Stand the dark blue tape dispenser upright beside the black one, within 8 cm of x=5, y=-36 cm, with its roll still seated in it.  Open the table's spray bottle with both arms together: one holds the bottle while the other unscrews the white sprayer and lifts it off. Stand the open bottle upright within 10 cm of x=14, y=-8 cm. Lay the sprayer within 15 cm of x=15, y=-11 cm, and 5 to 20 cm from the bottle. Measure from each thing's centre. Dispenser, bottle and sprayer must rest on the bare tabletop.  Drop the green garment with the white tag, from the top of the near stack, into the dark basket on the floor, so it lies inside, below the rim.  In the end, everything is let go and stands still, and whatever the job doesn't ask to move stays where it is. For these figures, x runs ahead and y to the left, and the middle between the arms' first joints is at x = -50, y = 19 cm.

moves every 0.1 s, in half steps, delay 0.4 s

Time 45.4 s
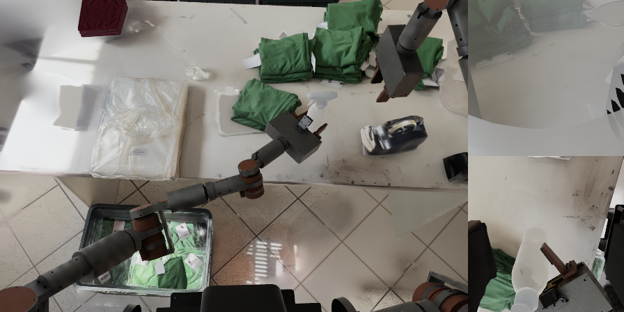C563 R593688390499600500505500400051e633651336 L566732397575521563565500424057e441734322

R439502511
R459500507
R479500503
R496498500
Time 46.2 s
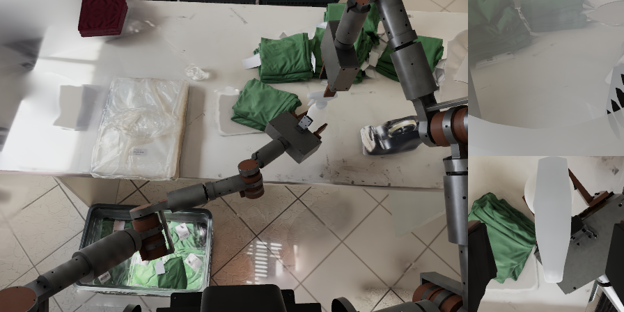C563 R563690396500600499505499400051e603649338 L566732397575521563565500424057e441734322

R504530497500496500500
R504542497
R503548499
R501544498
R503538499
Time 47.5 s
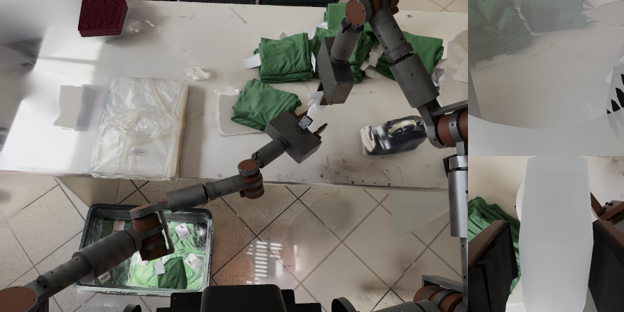C563 R564702395499600499507499400021e612657342 L566732397575521563565499424057e441734322

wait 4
R500500500500484500490
R500500500500468500490
R500500500500446500490
R500500500500432500490
R500500500500418500490
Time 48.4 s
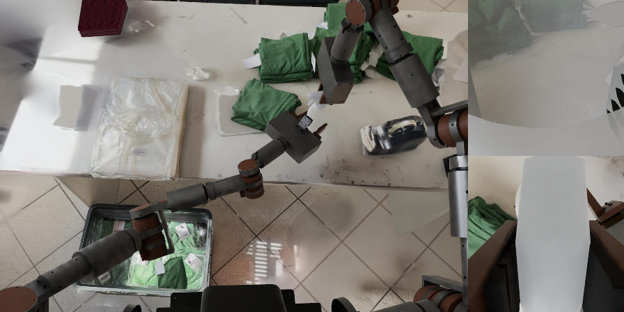C563 R564702395499600499511500401021e612657342 L566732397575521563565499424057e441734322

R500500500500404500490
R500498500500404500490
R500494500500404500490
R500492500500404500490
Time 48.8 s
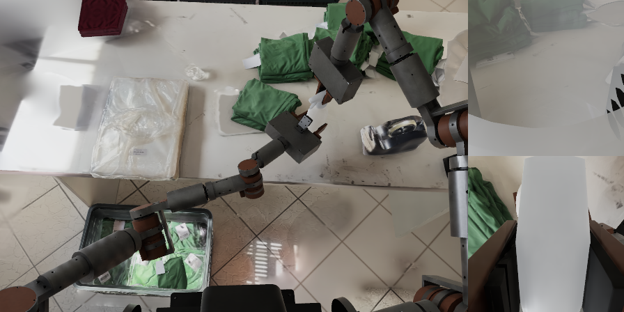C563 R564702395499600499560500420021e612657342 L566732397575521563565499424057e441734322

R500492500500404500490
R500490500502404501490
R500490500502406501490e496504503
R502492501500412500490e492506503
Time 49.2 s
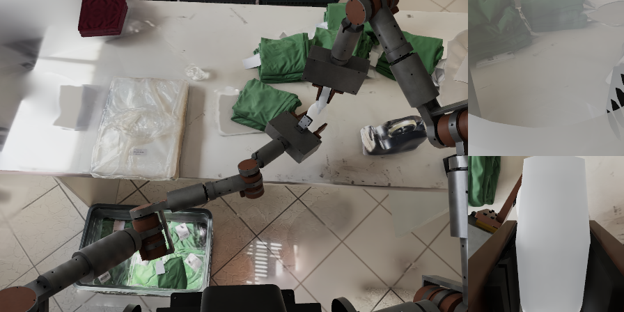C563 R564702395499600499599500483021e611657342 L566732397574521563565499424057e441734322

R498490499500416500490
R498486499500426500490
R500482500500436500490
R500478500500452500490
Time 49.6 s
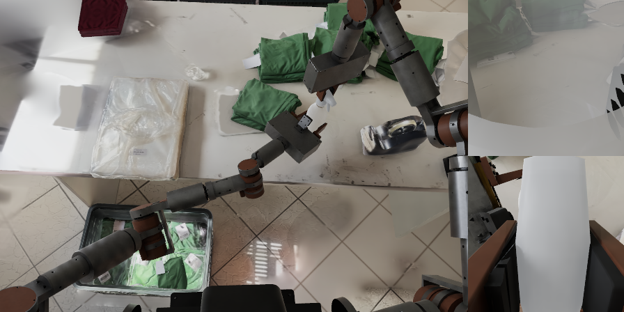C563 R564699395500600500584500554021e610656342 L566732397574521564565499424057e441734322

R498476499500462500490
R498480499500474500490
R500484500500484500490
R500492500500492500490
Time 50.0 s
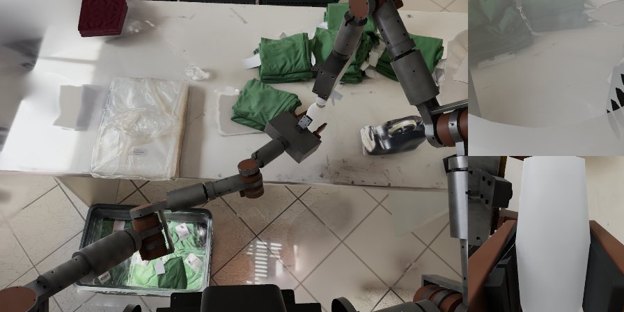C563 R564696395499600500549501587021e609655341 L566732397574521564565500424057e441734322

hold
hold
hold
R518500504
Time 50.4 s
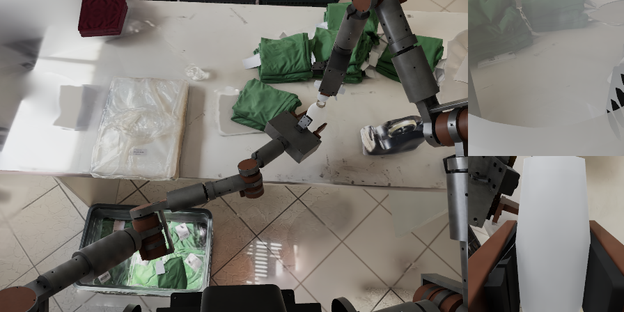C563 R564693395499600500536501593021e607652340 L566732397574521564565500424057e441734322

R533500509
R564502515
R588502520
R590522530
R579542533
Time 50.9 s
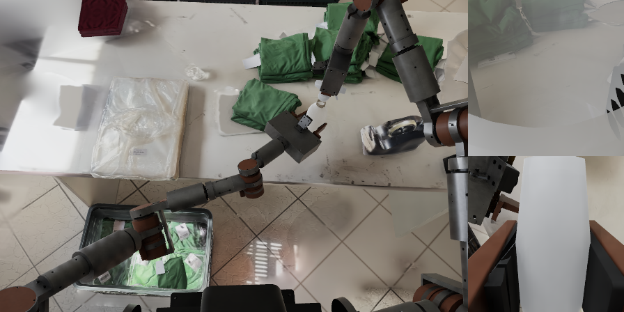C563 R567693396499600500535501594021e610652340 L566732397574521564565500424057e441734322

R549574537
R524602543
R514620544
R511622543
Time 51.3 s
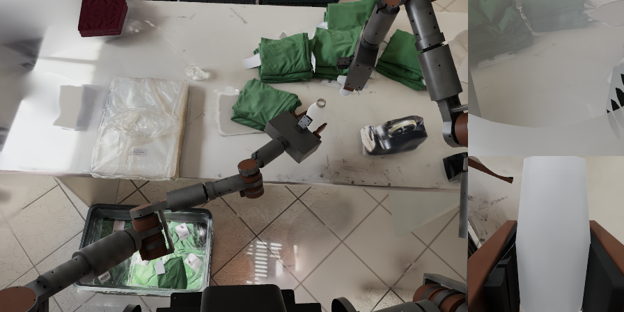C563 R582695401499600500535500594021e618654340 L566732397574521564565500424057e441734322

R508614535
R505604527
R503592512
R501582503
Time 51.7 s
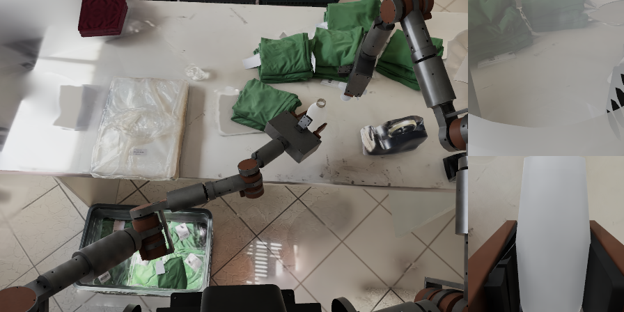C563 R589720412499600501536500593021e621666344 L566732397574521564565500424057e441734322

R500566500
R503548499
R501536498
R501528498
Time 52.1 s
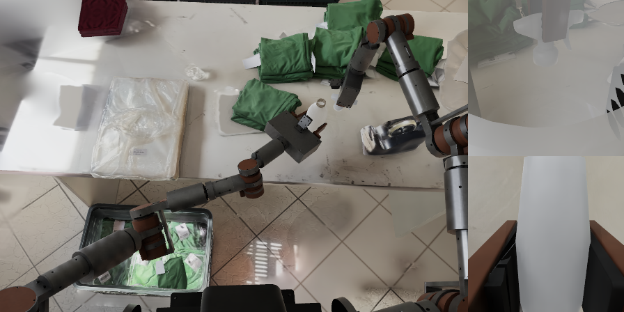C563 R589740416499600500536500593021e621676346 L566732397574521564565500424057e441734322

R501514498
hold
hold
hold
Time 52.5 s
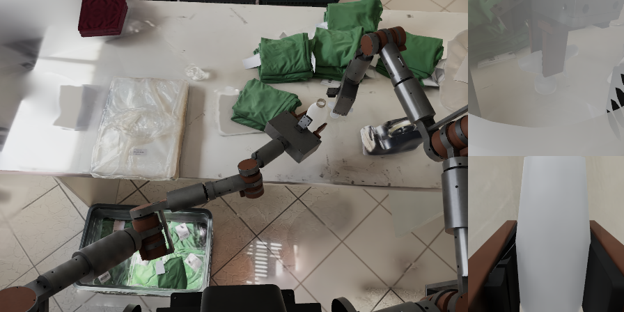C563 R589748416499600500536500593021e623681347 L566732397574521564565500424057e441734322

R500500500500500500529 L501498498500500500515
R500500500500500500529 L500500500502500501515
R500500500500500500517 L500500500502500501510
hold
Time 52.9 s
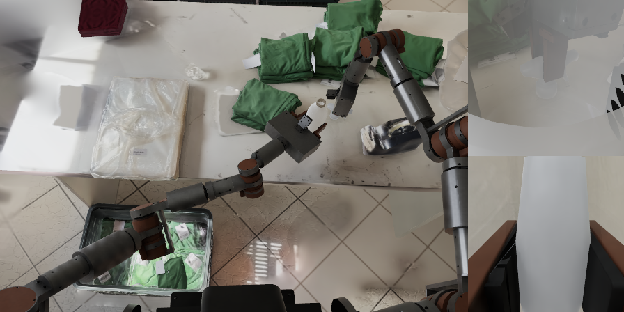C563 R589748416499600500536500593021e623682347 L566732397574521564565500424057e441734322

hold
hold
R500484500 L489496490
R501468498 L478494481
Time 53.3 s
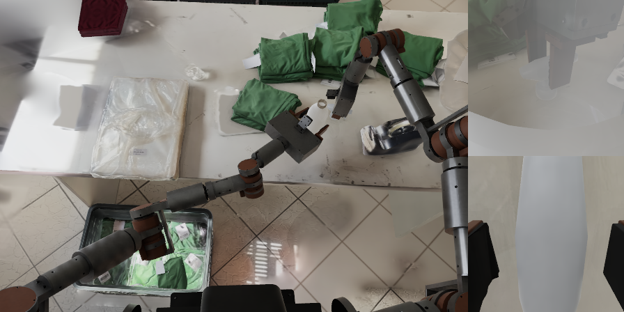C563 R589748416499600500536500593049e623681346 L566732397574521564565500424072e440735322

R499444497 L465492470
R499422497 L454488462
R499414497 L452476457
R499414497 L451468454
R498434499 L452462457e471526495
R498454499 L450456456e477524491
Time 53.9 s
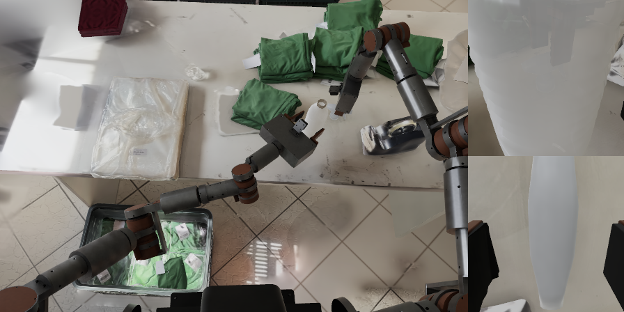C563 R590740415499600499536501593049e622678346 L560730392574520564565501424072e435738323

R498478499 L463464467
R498494499 L475476479
L489488490
L497498496e503508493
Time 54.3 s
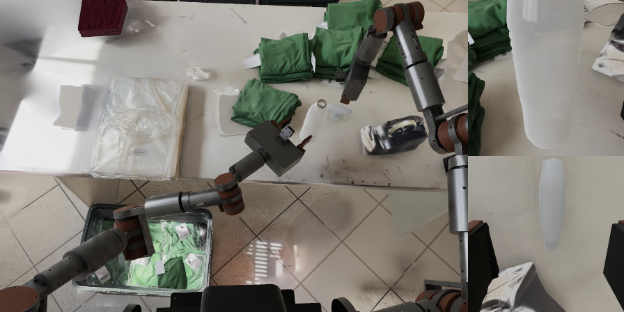C563 R590723414499600500536500593049e619669345 L548721381574521564565501424072e427743324

Le506508492
hold
hold
hold
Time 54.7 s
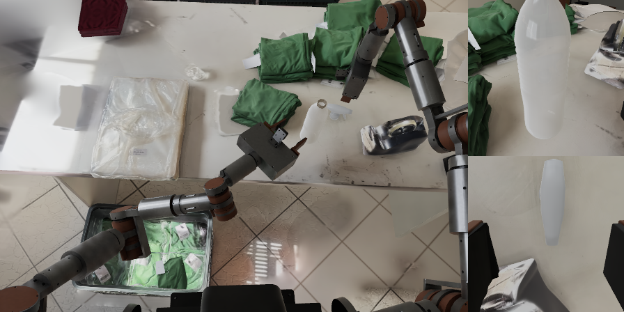C563 R590723414499600500536500593049e618667345 L545719378575520563565501424072e425744324

hold
hold
hold
hold
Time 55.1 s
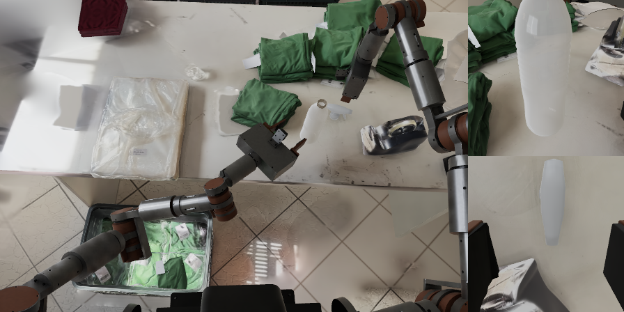C563 R590723414499600500536500593049e618667345 L545719378575521563565501424072e425745323

hold
hold
hold
hold
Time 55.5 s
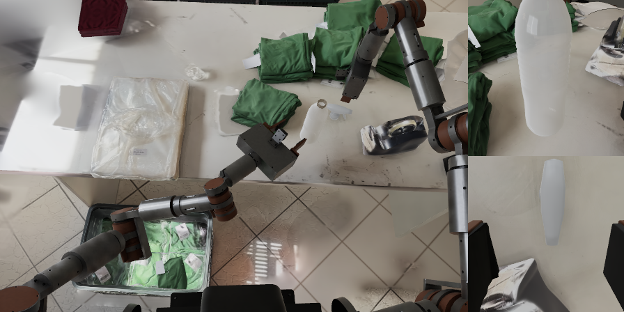C563 R590723414499600500536500593049e618667345 L545719378575521563565501424072e425745323

hold
hold
hold
hold
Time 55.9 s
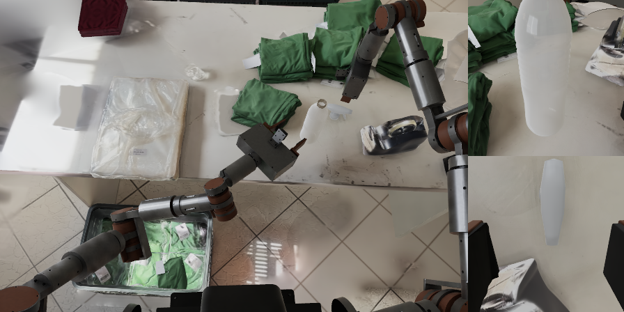C563 R590723414499600500536500593049e618667345 L545719378575521563565501424072e425745323

done
